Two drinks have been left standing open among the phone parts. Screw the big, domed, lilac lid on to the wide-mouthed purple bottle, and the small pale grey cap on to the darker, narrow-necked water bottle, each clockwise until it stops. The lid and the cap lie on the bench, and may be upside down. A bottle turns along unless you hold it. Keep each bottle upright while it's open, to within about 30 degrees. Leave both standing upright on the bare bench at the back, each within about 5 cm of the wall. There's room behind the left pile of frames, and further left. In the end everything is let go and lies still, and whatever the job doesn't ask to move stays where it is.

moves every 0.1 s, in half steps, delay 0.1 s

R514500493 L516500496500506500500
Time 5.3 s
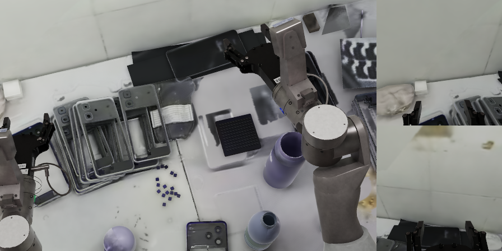C568 R527712382459529586591502542070e575734258 L420743354491527596599498510071e444736210

R528498487500498500500 L532500489500512500500
R563496471500496500500 L568500478500524500500
R589498457500494498500 L595500467500534500500
R615502445501494496500 L617502455500542502500
R622504434500492498500 L627502448500548502500
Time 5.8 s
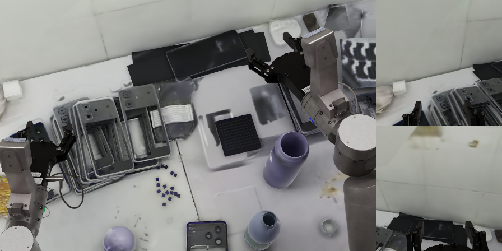C568 R542711374454528584588502548070e585733249 L438742348513526596599499486071e441735204

R623514424499494498500 L629500440500550500500
R618522417499494496500 L626500435500550500500
R604534409499492496500 L625502433500550502500
R597546403499492496500 L623502430500550502500
R581560395497492497500 L620500425500550500500
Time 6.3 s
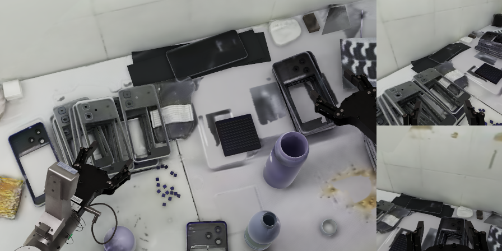C568 R568715352446527580583500556070e598727225 L470742331554526580583499444071e432731197

R569568390494492499500 L619500423500550500500
R553580388494494499500 L617502421502550500500
R543586387496494499500 L618502419502548500500
R527592387496494501500 L614504418500546500500
R520594388496494501500 L614504416500546500500
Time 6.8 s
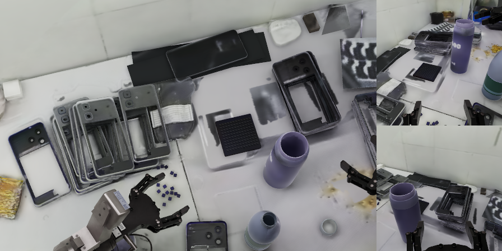C568 R578730328440528575578499563070e594717201 L497743313581526553555499417071e427729197

R510596389496494499500e485436430 L602504423502540500500
R503598391496496499500e497434439 L592504431502536500500
R493594397494494500500 L566504451500526500500
R493586407493494502500 L545502468500516498500
R494560436e515466481 L520502485500506500500
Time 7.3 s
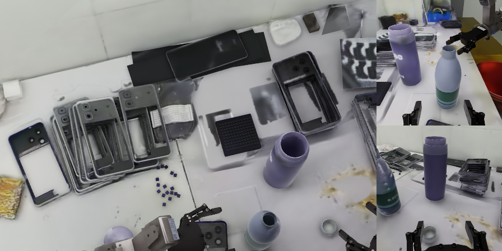C568 R579752302436529571574498568070e589705187 L519744297593526527528500404071e426730202

R496540460e532462488 L508500494
R494520476
R499510489
hold
hold
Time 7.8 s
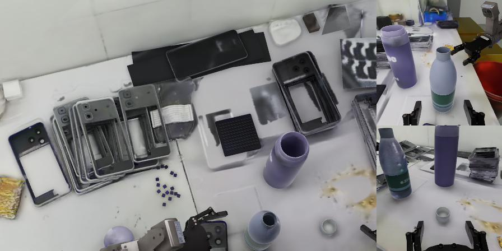C568 R578759295435529570573500568070e592701185 L520744295593526525526500404071e427730202

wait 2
R492508506500500500482 L510504502
R486514513500498500482 L520508503
R472522528500498500488e520514518 L537514507
R465528541e521522524 L551520511
R460526537 L559520511
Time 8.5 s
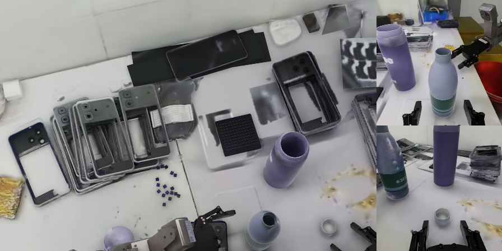C568 R574764299435530570573500568053e593703187 L527747297593527526527500404071e430732205

R466518537 L559516511
R477510527 L551512511
R485504517 L543510511
R494504507e515496506 L527508507
R498502501e520492503 L516504504
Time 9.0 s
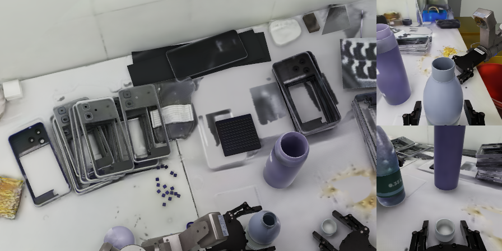C568 R569766305435529570573500568053e594707190 L538750299593526525526500404071e437735209

R499502498500500500460 L505502503500502498460
R499502498500500500460 L502502500500502498460
R499502498500500500460 L500502500500500500460
R500502498500500500470 L500502500500500500460
R500502498500500500470 L500502500500500500460
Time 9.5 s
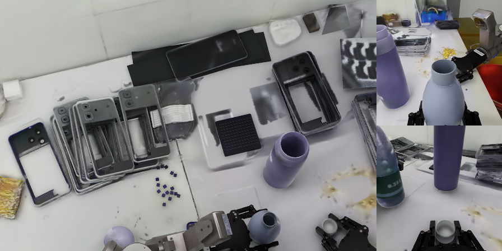C568 R569766305435529570573500568031e596706191 L539750300593526525526500403055e438735210

R500502500500500500470 L500502500500500500460
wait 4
R500494500 L500494500
R498486500 L500486500
R490460499510494494490 L492468506
R483436504519490490490 L484450514
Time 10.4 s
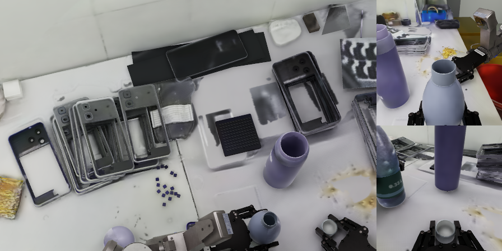C568 R568764304434529569572498569031e596706190 L539749299593527524525499403055e437735212

R465412510538480481490 L464432534502504499490
R448396511554472473490e509492498 L449424545502506499490
R437386519566468467490e506506508 L433420561506506500490
R430382523571466466490 L425420566504506499490
R428376533576468470490 L420422570504506501490
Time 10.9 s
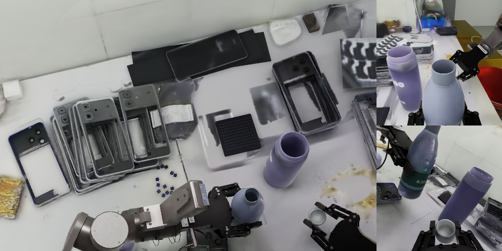C568 R554740307423516562547448572031e596707192 L527733309595526518519498402055e432732222

R429374537578470470490 L421422568504506501490
R429374542581474473490 L421422568504506499490
R428370546583474476490 L421424567504506499490e439442577
R426368549584474478490e496578613 L421424567504506501490e433430578
R423368551585474481490e496574637 L419430566505508505490
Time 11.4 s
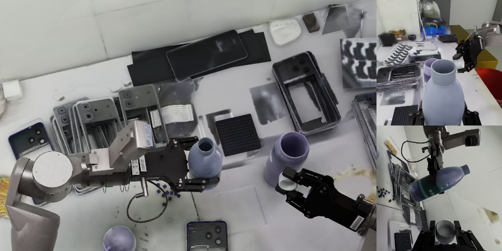C568 R536712317411499546514404526031e593722210 L507715325596525512513498401055e422721240

R421372550586476485490 L422426563504510501490
R423372552587478489490 L422422565502508499490
R422372554588478496490e521512675 L429428560502506499490e444396558
R421382550588478494490e533486680 L435440554503506503490
R415390551594478497490e515470685 L451464539502502507490
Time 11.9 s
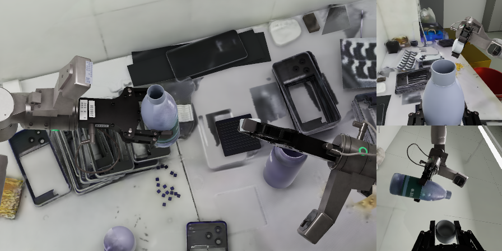C568 R518685329404484523505409458031e593730247 L490698338597523504504499400055e411702255

R408384553601476501490e522442698 L466474527503502505490
R398392550608474505490e521416701 L487486509e481452510
R392402545614472506490e498396702 L493496504
R391432530609470509490e465398677
R398456521594472514490e434404646 L502494499
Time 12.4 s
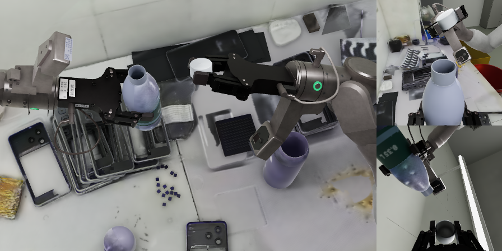C568 R496664340405471487522468408031e592719282 L485696341597525503503500400055e406689259

R413482509559478513490 L502494499e488478499
R426496498536484511490 L500494498e486474498
R447506491519492507490
R462510488505496503490e499484512
R482510491e518484509
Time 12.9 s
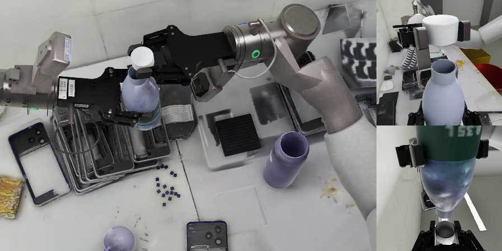C568 R480664340410470467534500406031e581708299 L485695341597526503503501400055e405687259

R491512496 Le490476499
Le490478499
L498504501
R502496499
R502496499
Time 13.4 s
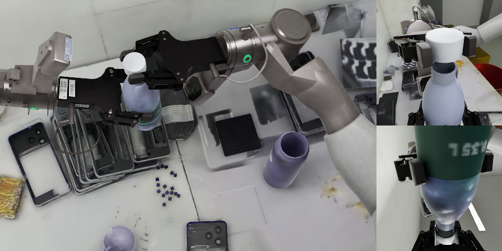C568 R478666340410471467535500406031e582706300 L485695341597526503503501400055e404685259

R502496499
hold
hold
hold
hold
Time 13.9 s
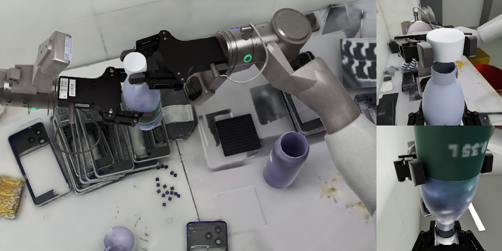C568 R479666340410471467535500406031e582706300 L486695341597525503503500400055e404684259

hold
R500502500
R501504502
R501510502
R501516504e514492502
R501522504e518490503
R501524504
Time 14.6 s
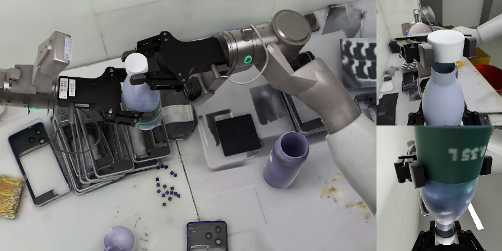C568 R479667340411470466535501406031e583706300 L486695341597525503503500400055e404684259

R500522502
R500522502
R500522502
R498516501e514492503
R498510500e514490503
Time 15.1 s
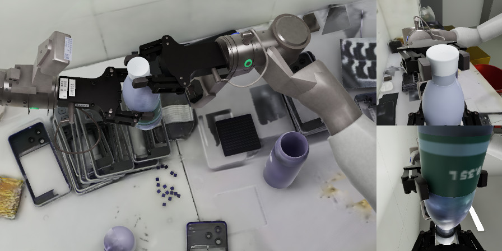C568 R479670340411470467535500406031e585705300 L486695341597525503503500400055e404684259

R500508502
R500506502
R500506502
R500506502
R500504502
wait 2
R500508500
R500512500
R500520500500502498490 L500500500500498500490
R500524500 L500500500500496500490
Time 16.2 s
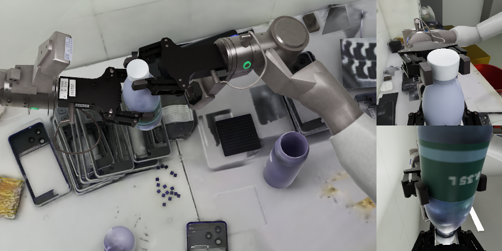C568 R479673341410471467534500406031e587704299 L486695341597525504504500400055e402684257

R500516500500514500490e535504486 L500500500498484500490e472488470
R500514502498526500490e553510472 L499498504500472500490e460490453
R501516494499530496490 L499502496500466502490
R501512494500532498490 L501498496500462500490
R504506493500532498490 L501496494500462500490
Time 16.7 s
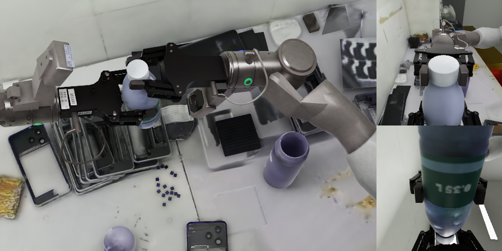C568 R479674342405471489511500401031e596707294 L485696343592526528529499404055e396684248

R502506492500532500490 L501496494502462500490
R502506492500534500490 L501496496502462500490
R501508494498534500490 L499496496500462500490
R503506495499534498490 L501496496502462499490
R503506495500534498490 L499496498502462500490
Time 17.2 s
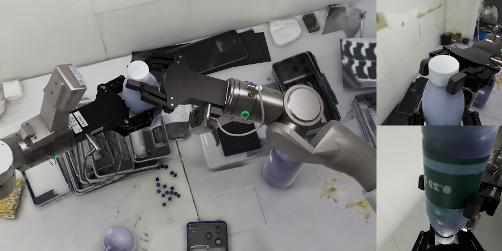C568 R479674343407470520479500402031e604711285 L485696344577526559561499421055e391687236

R503506495500534498490 L499496498502460500490
R503506497498534500490 L496494499502460500490e509532490
R502506499498534500490 L496496499502460500490e516540502
R500500500500500500490 L500500500500500500490
R500500500500500500490 L500500500500500500490
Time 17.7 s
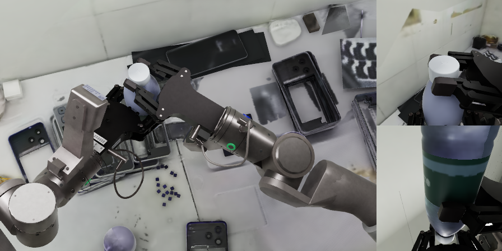C568 R479675343413471540458500409031e606714279 L484697344560526576579499438055e392692234

R503498505500508498490 L493498502502490500490
L496498499502494500490
L496498499
L496498499
L496498501
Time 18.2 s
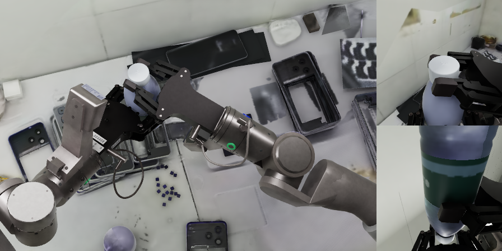C568 R479675343414471543455501411031e606714280 L484696344557526578581499441055e392692234

R501488502 L496496501
R501478502500498502490 L496494501503500503490
R501474502 L494492500
R503474503e506482516 L496496499
R504480501501506502490e507484512 L496502499500492502490
R504486501504514501490 L496506499500484502490
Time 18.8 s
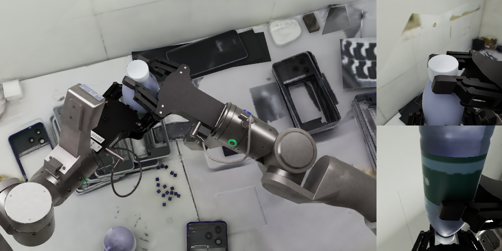C568 R479672343414472543456499410031e606713281 L484694344557525579581501442055e392692234

R503490503504516501490 L496510501498482501490
R503490503501516502490 L498512500498484501490
R501490502501510502490 L500512500498492501490
R502492500e504490507 L502512499
R502492500e506488508 L503512497
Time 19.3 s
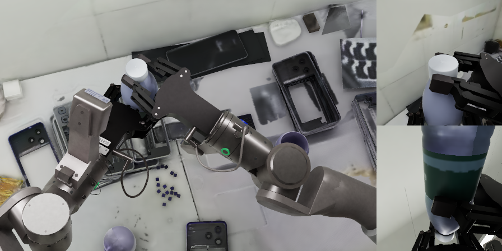C568 R479672343419472551447500415031e606713281 L483693345547524585587502451055e394694235

R502490500 L503510497
R502490500 L501510496
R502490500 L500510498
R502490500 L500510498
R502490500 L500508498
R502492500501500502533 L500508498
R502492500501500502533 L502510499
R500496500500500500528 L500508498
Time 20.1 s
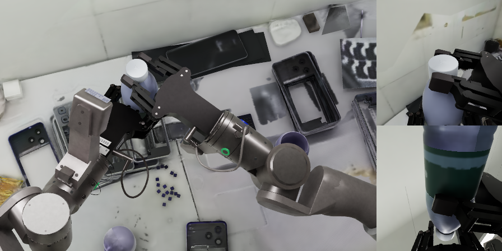C568 R480669344420469551446500416054e606712282 L483695345547526585587501451055e394694235

R495512497499498498509 L502498499
R497508497 L502496499
R497508497 L502496499
R498508500
R498508501
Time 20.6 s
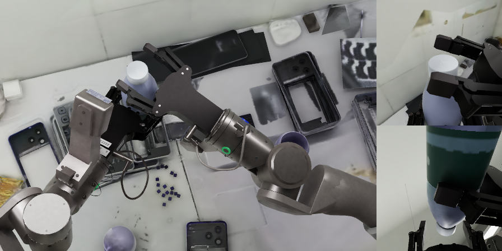C568 R480670343419470551447500415062e606711282 L483695344547526584587501451055e394694235

R500504502
hold
R503500497 L490500506
R508498494e517482504 L482500512
R519496490496498501500e529476501 L459504525500496500490
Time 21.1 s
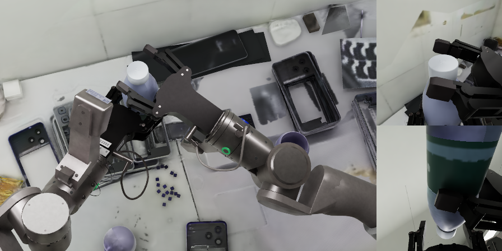C568 R480671344419471551447500415062e607711282 L482695345548526584587501450055e393694235

R524494486493496502500 L446504534
R539500485481492510508 L427522543500492500490
R551510486467488514508 L417536551502486500490
R567520488451484521505 L408558555500482500490
R575526488442480524500 L407574557498482500490
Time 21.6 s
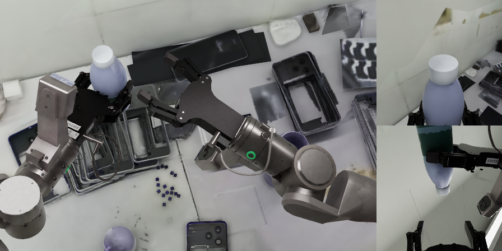C568 R489673340417474550455477414069e617704277 L467699354542524587590501456055e392692232

R582532488438480523500 L403582558498480500490
R584534486436482523500 L405580558498480500490
R585534482437484521500 L405580556498482500490
R585540481437484519500 L405580556500482500490e522534512
R584544478436484517500 L403582556500482500490e527538517
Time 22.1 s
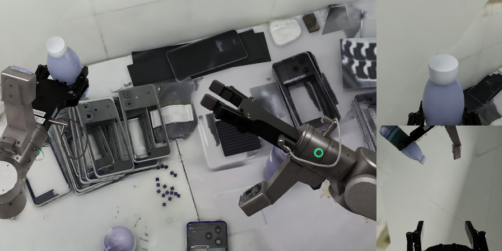C568 R512679336414481547487419442069e634676265 L441718371527523594596502472055e395697233

R582554478434486514500 L406580554499480498490
R585558476431486513500 L413576550500482500490
R590556480431488513500 L429576544500486500490
R590550486433492514500 L455578530498492500490
R590552486433494514500e491462477 L473576518
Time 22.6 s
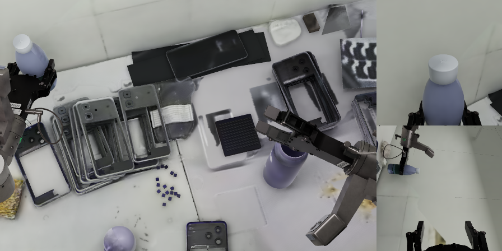C568 R531690330410493543506400495069e632639265 L423735382516522596599501484055e401704239

R586556485432496516500e499484479 L489564510
R583554488432498516500 L495560503
R577564491431498513500 L500544500
R572574492429500511500 L500534498
R562584493429502511500e502524523 L500522500
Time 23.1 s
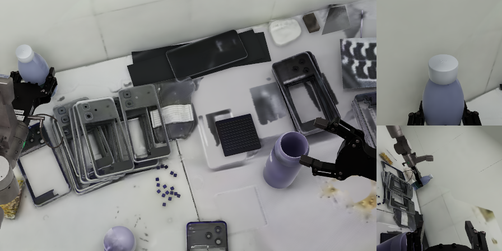C568 R551704326408505539519420556069e631634264 L421747384515522596599501485055e406708242

R555592495429502511500e501534535 L502516499
R541598500429502513500 L502510499
R530610504428502508500 L500506498
R518610509429504511500e508572533 L500504498
R513616514427506512500e510584525 L500504498
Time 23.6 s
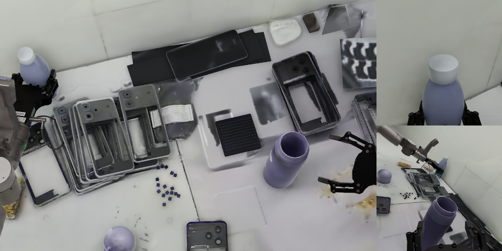C568 R561726326408519534526466590069e632643271 L421749384515522596599501485055e407708243

R506600510440506509500e518584503 L500504498
R502576507452504508500e524580479 L500504498
R501534504480502505500
R500504506
hold
